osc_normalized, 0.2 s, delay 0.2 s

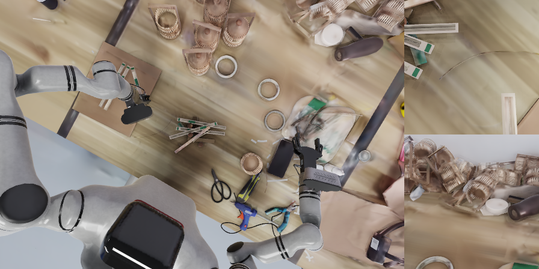R 429 -332 197, 79 20 -58, 25 -97 1, 66. L 236 264 77, -9 -8 -99, -72 70 1, 9. Camera 295 20 961, -5 -3 -100, 50 -86 0

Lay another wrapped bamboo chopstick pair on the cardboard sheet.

[0.000, 0.000, 0.000, 0.000, 0.000, 0.000, -1.00, -0.059, 0.167, 0.002, -0.004, 0.012, -0.233, 1.00]
